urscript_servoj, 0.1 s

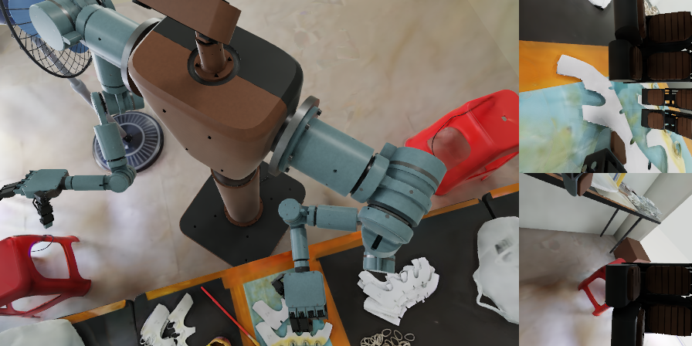R joints 110 -90 30 39 -67 -101 -18, 461 -442 90, 65 24 -72, -24 96 10, 145, tips -79 -43 124, -125 -204 92, -101 -218 86, -14 -82 62, 5 -92 53. L joints -81 -74 -24 89 92 -104 89, 260 396 21, 1 25 -97, 56 80 21, 38, tips -72 78 105, -76 125 112, -54 137 111, -12 82 61, 8 92 53. Torso joints 163. Base. Camera 259 255 1034, -28 -18 -94, -53 85 0
servoj([1.9238, -1.5646, 0.5172, 0.6786, -1.1646, -1.7689, -0.3125]) # right
rq_move(1) # right
set_thumb([-0.079, -0.043, 0.124]) # right
set_index([-0.125, -0.204, 0.092]) # right
set_middle([-0.101, -0.218, 0.086]) # right
set_ring([-0.014, -0.082, 0.062]) # right
set_little([0.005, -0.092, 0.053]) # right
servoj([-1.4064, -1.2949, -0.4146, 1.5493, 1.6107, -1.8134, 1.5566]) # left
rq_move(189) # left
set_thumb([-0.072, 0.078, 0.105]) # left
set_index([-0.076, 0.125, 0.112]) # left
set_middle([-0.054, 0.137, 0.111]) # left
set_ring([-0.012, 0.082, 0.061]) # left
set_little([0.008, 0.092, 0.053]) # left
set_torso([0.163])
set_base([0.000, 0.000, 0.0000])

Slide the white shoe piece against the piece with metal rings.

set_middle([-0.101, -0.217, 0.086]) # right
servoj([-1.4043, -1.2601, -0.3962, 1.6773, 1.6217, -1.8287, 1.6557]) # left
rq_move(173) # left
set_thumb([-0.073, 0.077, 0.106]) # left
set_index([-0.077, 0.128, 0.113]) # left
set_middle([-0.055, 0.140, 0.112]) # left
set_ring([-0.012, 0.083, 0.061]) # left
set_base([0.000, 0.000, -0.0004])
